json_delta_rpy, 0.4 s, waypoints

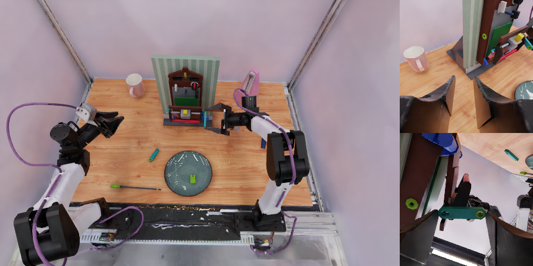R 386 -95 166, 23 87 -45, -90 2 -43, 74. L 333 252 255, 80 -60 4, -60 -80 0, 29. Camera -120 -49 917, 50 -1 -86, 1 -100 2

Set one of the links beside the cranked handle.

{"right": {"position": {"x": -0.1, "y": 10.0, "z": 0.0}, "rotation": {"roll": -0.6, "pitch": -0.6, "yaw": 0.2}, "grip": 0.39}, "left": {"position": {"x": 0.2, "y": 0.0, "z": -0.1}, "rotation": {"roll": 0.4, "pitch": -0.1, "yaw": 0.2}, "grip": 0.34}}
